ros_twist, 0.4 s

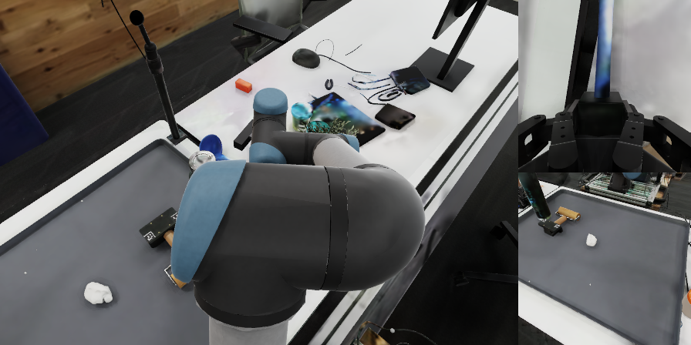R 505 -423 29, 0 0 -100, 20 -98 0, 43. Camera 153 2 812, 39 -44 -81, -74 -67 0

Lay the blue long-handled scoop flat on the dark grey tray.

twist: {linear: {x: 0.133, y: 0.089, z: 0.149}, angular: {x: 0.00, y: 0.00, z: 0.37}}
gripper: {position: 0.003}
